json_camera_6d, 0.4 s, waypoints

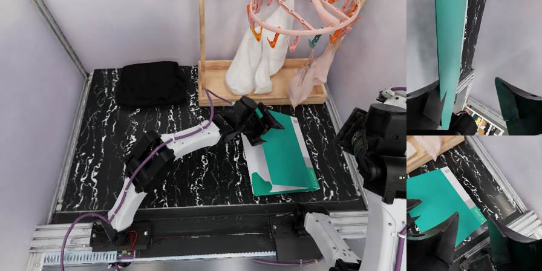R 393 5 630, 43 -35 84, 86 45 -25, 45. L 247 -10 854, 80 -2 60, 48 -59 -65, 74. Camera 899, -1 -48 -88
{"right": {"position": [0.393, 0.005, 0.630], "rotation": [0.293, -0.821, -0.490, 0.856, 0.454, -0.248], "gripper": 0.045}, "left": {"position": [0.247, -0.010, 0.854], "rotation": [-0.369, -0.804, 0.466, 0.479, -0.594, -0.646], "gripper": 0.074}}

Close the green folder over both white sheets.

{"right": {"position": [0.393, 0.005, 0.630], "rotation": [0.293, -0.821, -0.490, 0.856, 0.454, -0.248], "gripper": 0.045}, "left": {"position": [0.219, 0.010, 0.873], "rotation": [-0.344, -0.817, 0.463, 0.543, -0.575, -0.612], "gripper": 0.073}}
